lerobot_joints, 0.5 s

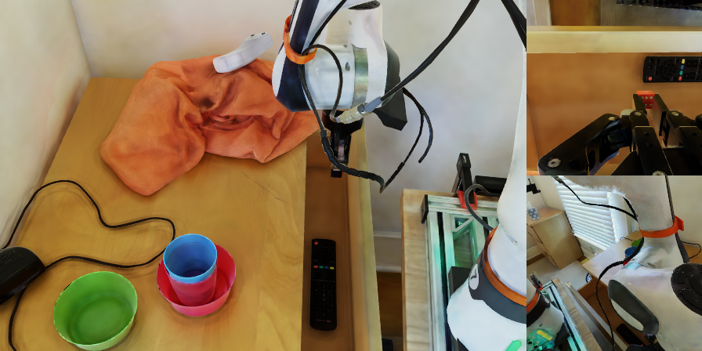R joints -35 23 -12 -148 35 166 -85, 242 -322 -21, -2 5 -100, -7 100 5, 14. Camera 267 442 774, 10 -67 -74, -99 -15 0
{"j1.pos": -34.6, "j2.pos": 23.1, "j3.pos": -12.1, "j4.pos": -148.1, "j5.pos": 34.8, "j6.pos": 166.2, "j7.pos": -85.0, "grip.pos": 16}

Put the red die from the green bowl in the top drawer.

{"j1.pos": -46.5, "j2.pos": 38.5, "j3.pos": -0.7, "j4.pos": -138.5, "j5.pos": 41.8, "j6.pos": 172.7, "j7.pos": -94.4, "grip.pos": 0}
